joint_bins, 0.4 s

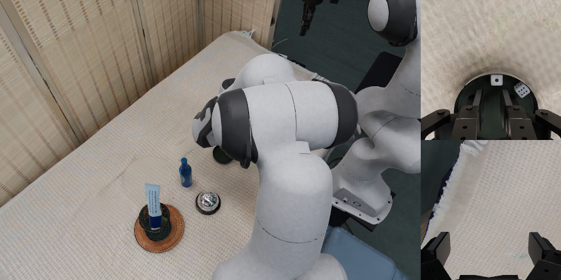R joints -115 -9 78 -124 10 122 64, 437 -551 266, 1 1 -100, -48 88 0, 72. L joints -43 21 3 -135 -2 157 29, 388 -79 29, 1 0 -100, -91 40 -1, 17. Camera 24 422 986, 38 -42 -83, -74 -67 1

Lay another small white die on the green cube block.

128 128 128 128 128 128 128 217 130 128 127 128 129 128 127 50
